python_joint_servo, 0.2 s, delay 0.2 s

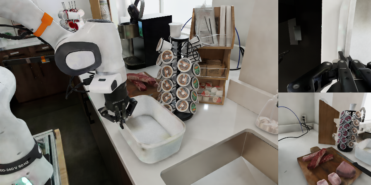R joints -7 -26 -3 -167 -6 144 83, 334 -60 100, 3 -4 -100, 100 3 3, 6. Camera 199 -550 512, 34 80 -50, 90 -43 -8
arm.servo_j([-0.116, -0.457, -0.053, -2.922, -0.105, 2.509, 1.448])
arm.gripper.move(0.006)

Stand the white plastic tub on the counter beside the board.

arm.servo_j([-0.107, -0.389, -0.056, -2.930, -0.086, 2.601, 1.456])
arm.gripper.move(0.000)
